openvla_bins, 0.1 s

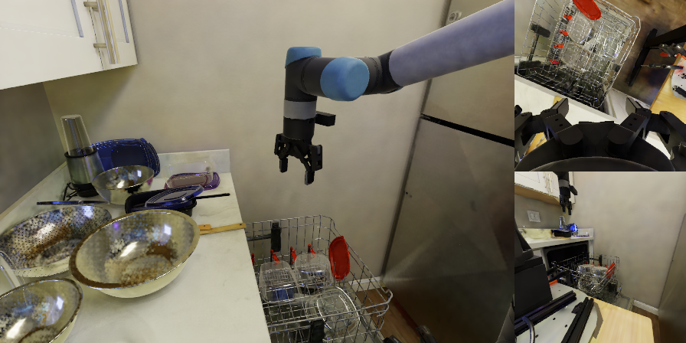R 100 10 700, 0 91 41, 60 33 -73, 85. Camera 508, -1 -91 -41

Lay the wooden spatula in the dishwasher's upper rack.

109 132 136 128 136 131 255
